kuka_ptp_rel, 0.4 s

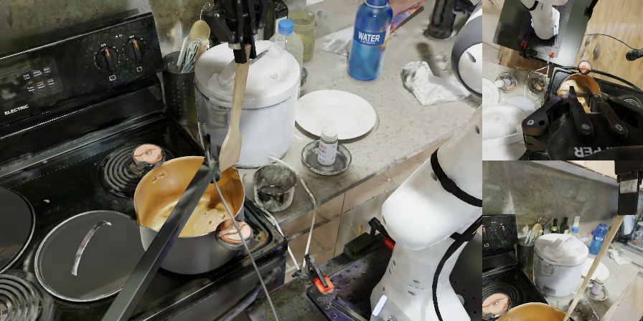R joints 5 -17 17 -99 12 66 6, 316 199 458, -30 1 -95, -27 96 9, 21. Camera -339 619 928, 62 -39 -68, -53 -84 -1

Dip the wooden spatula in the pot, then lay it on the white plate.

PTP_REL {A1 -1.63, A2 -6.68, A3 -4.85, A4 -6.74, A5 -2.93, A6 2.54, A7 -5.57}
GRIP(0.4)
